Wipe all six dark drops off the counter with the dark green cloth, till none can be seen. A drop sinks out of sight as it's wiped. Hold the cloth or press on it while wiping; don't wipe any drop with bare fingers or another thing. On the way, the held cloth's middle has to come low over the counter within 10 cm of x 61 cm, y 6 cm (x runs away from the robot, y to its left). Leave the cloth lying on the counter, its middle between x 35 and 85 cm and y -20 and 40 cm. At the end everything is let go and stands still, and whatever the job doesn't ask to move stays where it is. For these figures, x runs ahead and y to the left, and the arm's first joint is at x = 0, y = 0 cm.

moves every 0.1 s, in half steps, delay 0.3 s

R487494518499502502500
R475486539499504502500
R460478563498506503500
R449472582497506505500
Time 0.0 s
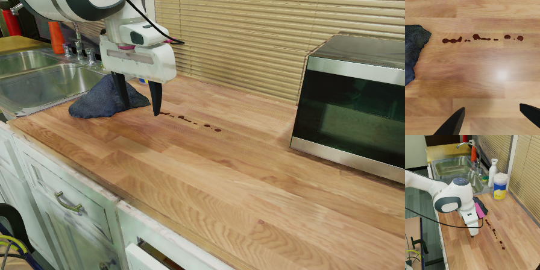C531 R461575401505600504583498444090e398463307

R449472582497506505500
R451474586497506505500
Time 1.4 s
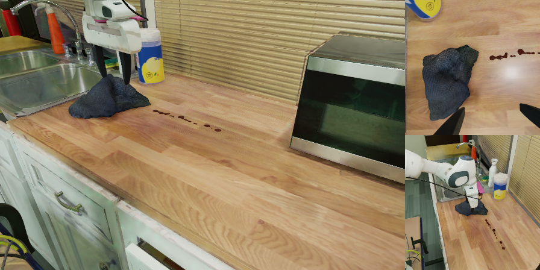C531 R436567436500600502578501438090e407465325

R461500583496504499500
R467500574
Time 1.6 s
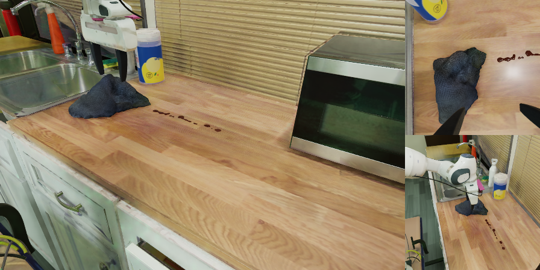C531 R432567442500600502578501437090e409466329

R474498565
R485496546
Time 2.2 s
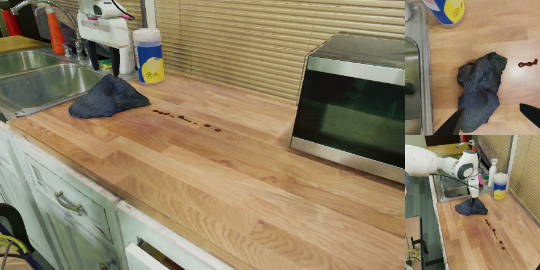C531 R424568456498600501577502436090e414471340

R490494527
R491494526
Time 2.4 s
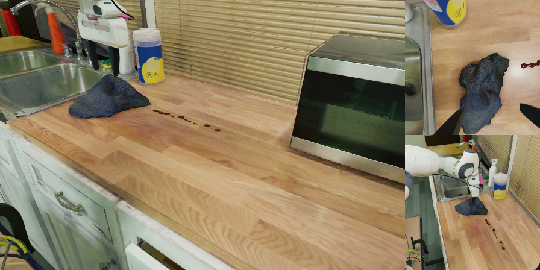C531 R423569457498600501577502436090e415472342

R491494526
R493494524
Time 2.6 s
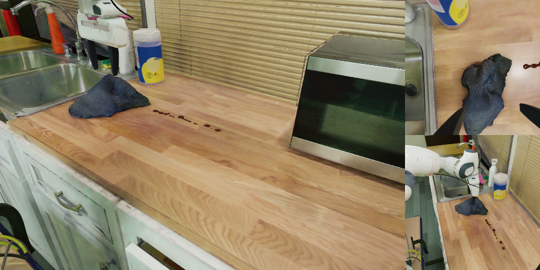C531 R422569459498600501577502436090e415472343

R494494518
R498494513
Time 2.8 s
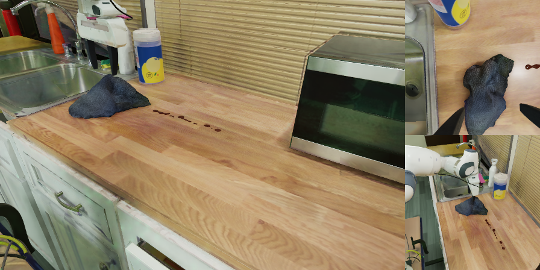C531 R421569460498600501577502436090e416473344

R500492510
R501492508
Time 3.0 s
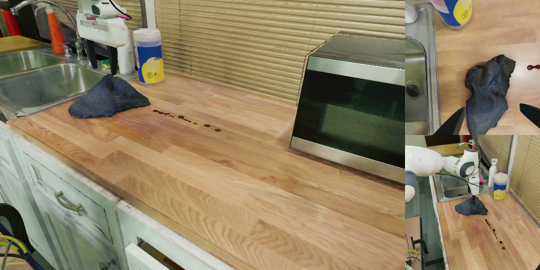C531 R420569461498600501577502436090e416473345

R503490507
R501492508
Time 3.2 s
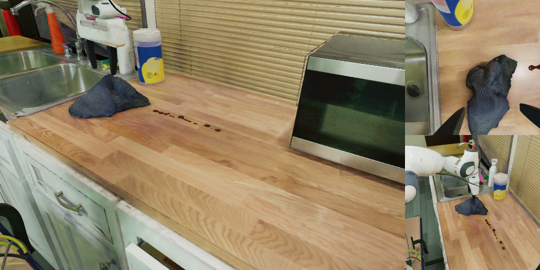C531 R420569462498600501577502436090e416474346

R501496506
hold
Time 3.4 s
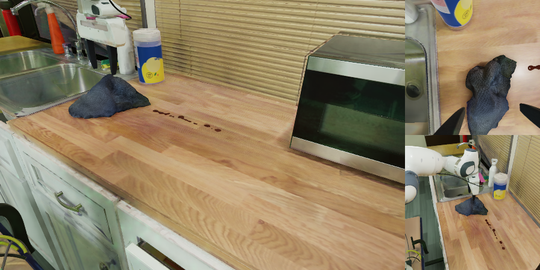C531 R420569462499600500577501436090e416474346

hold
hold
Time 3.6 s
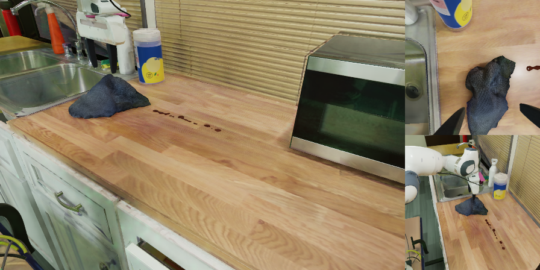C531 R420568462500600500576500435090e416474346

hold
hold
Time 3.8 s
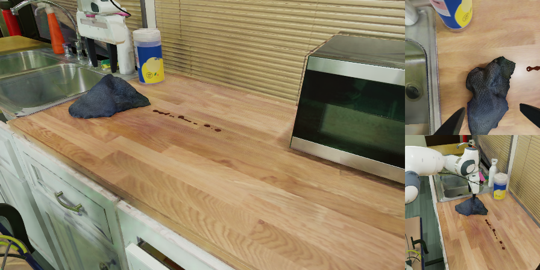C531 R420568463500600500576500435090e416474347

hold
R498522499
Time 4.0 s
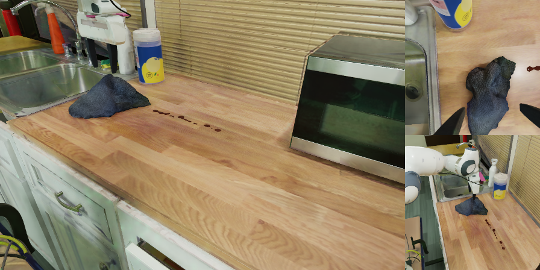C531 R421568463500600500576500435090e416475347

R497544500
R497562500500502500500
R496570502
R497568500
R498556499
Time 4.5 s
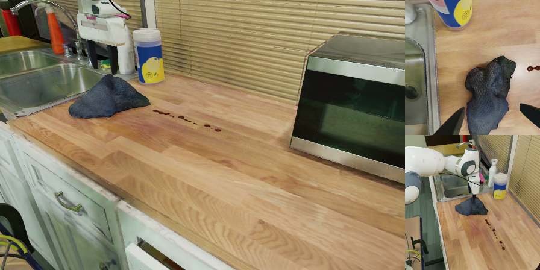C531 R420570463500600499576499435090e417475348

R501542498
R502532497
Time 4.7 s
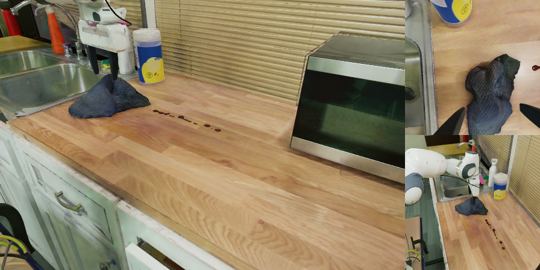C531 R420575463499600498576499435090e418477350

R502526497
R503526495
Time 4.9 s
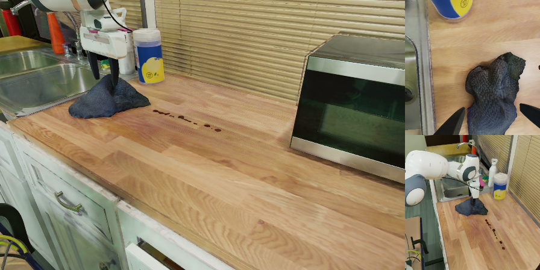C531 R420579464499600498576499435090e418478351

R503526495
R503528495
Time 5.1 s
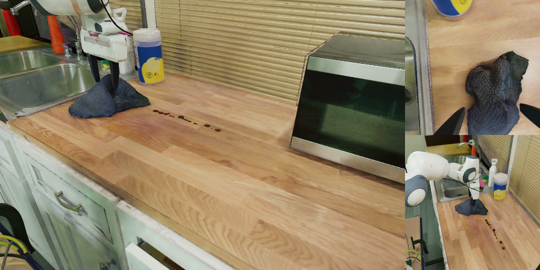C531 R419581464499600498576499435090e419478352

R505524496
R505518496504502498460
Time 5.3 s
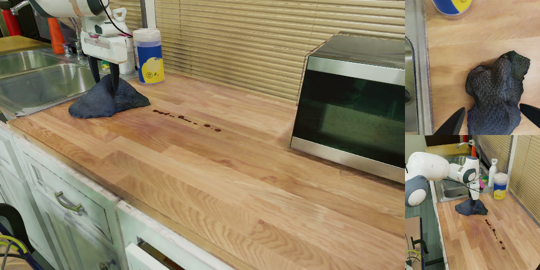C531 R419583464499600498576499435090e419479352

R505512496504502498460
R505508496504502498460
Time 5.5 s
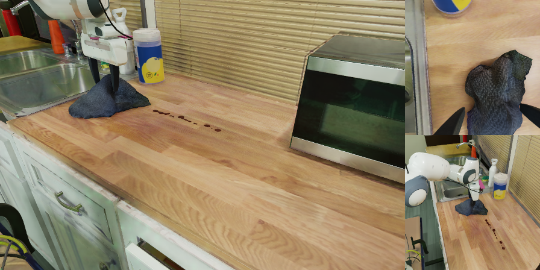C531 R419584464499600498576499435090e419479353

R505506496504500498460
R505506496504500498460
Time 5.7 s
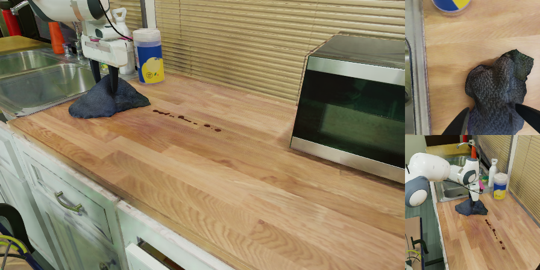C531 R419585464499600498576499435066e419479353

R505506493504500498471
R503504492501500498471
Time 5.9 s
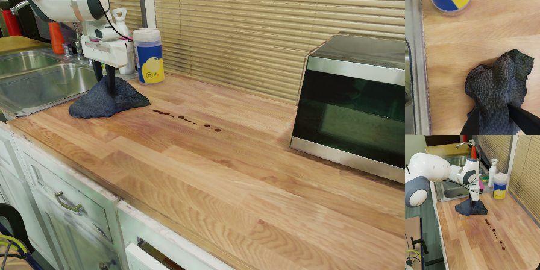C531 R419585464499600498576500435037e419479353

R503502490501500498471
R503498490
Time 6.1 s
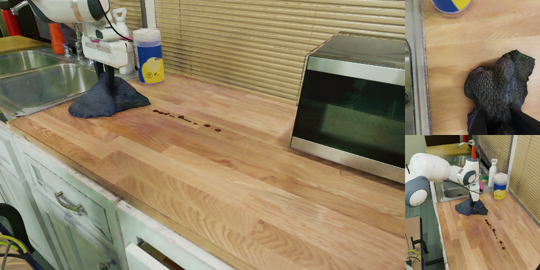C531 R419585464499600499575500434030e419479353

R503496490
R501496491
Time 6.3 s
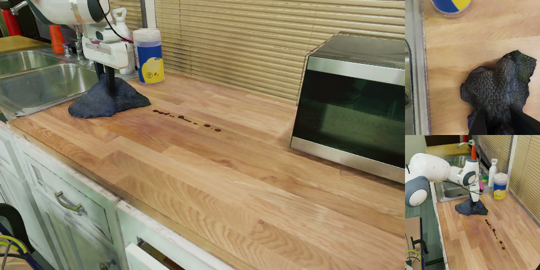C531 R420586465499600500575500434030e419479353

R500496493
hold
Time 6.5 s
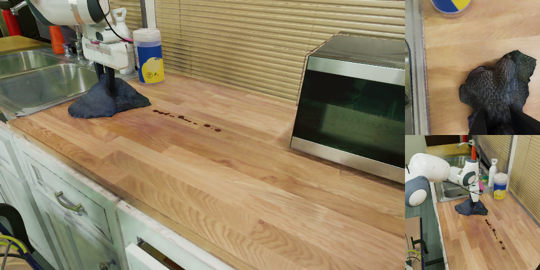C531 R420586464500600500575500434030e419479353

hold
hold
